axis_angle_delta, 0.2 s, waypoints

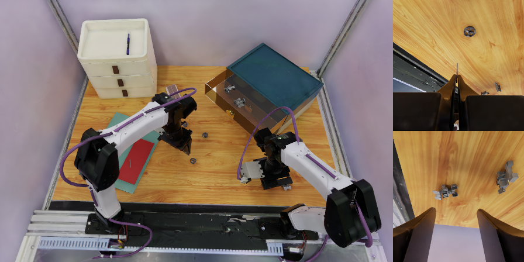R 174 -283 72, -2 -10 -99, 97 23 -5, 61. L 239 59 123, -3 -6 -100, 86 -51 0, 0. Camera -164 1 957, 51 2 -86, 3 -100 -1

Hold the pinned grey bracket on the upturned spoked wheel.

right position: -1.1 -2.3 -1.9; rotation: -0.84 0.48 0.26 7.9; gripper: 6.2
left position: 1.5 -0.2 0.3; rotation: 0.76 -0.62 0.20 4.1; gripper: 0.0
